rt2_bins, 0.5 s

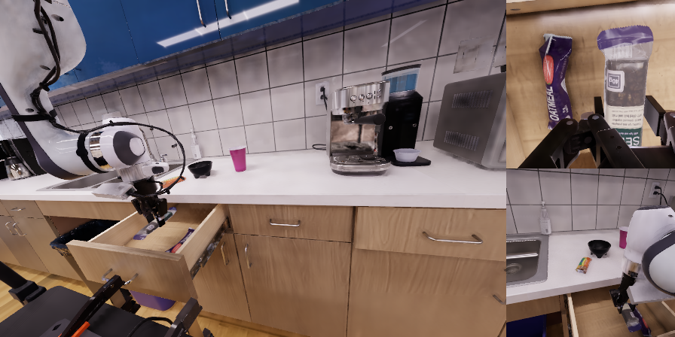R 422 200 135, 0 0 -100, 4 100 0, 45. Camera 85 -306 432, 90 33 -30, 30 -94 -14

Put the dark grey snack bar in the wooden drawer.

0 128 128 86 128 127 128 227
